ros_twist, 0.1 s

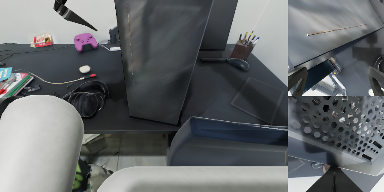R 618 -142 432, 37 6 -92, 85 37 37, 0. L 432 154 396, 31 -56 -77, -47 61 -64, 90. Base. Camera 65 62 491, 70 0 -72, 0 -100 0

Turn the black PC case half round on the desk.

right_twist: {linear: {x: 0.030, y: 0.039, z: -0.001}, angular: {x: 0.09, y: -0.13, z: -0.17}}
right_gripper: {position: 0.000}
left_twist: {linear: {x: -0.024, y: -0.028, z: -0.007}, angular: {x: -0.10, y: -0.08, z: -0.08}}
left_gripper: {position: 0.090}
cmd_vel: {linear: {x: 0.000, y: 0.000}, angular: {z: -0.02}}
